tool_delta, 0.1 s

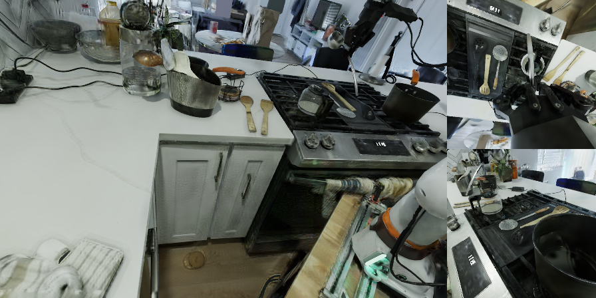R 506 167 867, -7 100 7, -91 -4 -41, 13. Camera 447, 10 63 77, 99 -16 0

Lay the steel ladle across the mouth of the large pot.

R511419497501511477487
